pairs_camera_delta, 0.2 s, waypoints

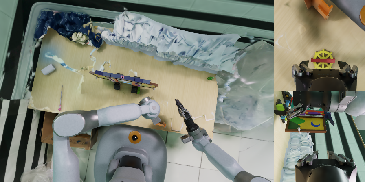R 232 56 799, -50 -86 -8, 5 7 -100, 25. L 66 108 962, 1 7 100, -86 51 -3, 86. Camera 987, -1 -6 -100

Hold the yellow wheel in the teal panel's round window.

R: position x=+0 y=+0 z=+0 rotation rx=+0.0 ry=+0.0 rz=+0.1 grip=+1 | L: position x=+0 y=+0 z=+6 rotation rx=+0.0 ry=+0.0 rz=+0.2 grip=+1
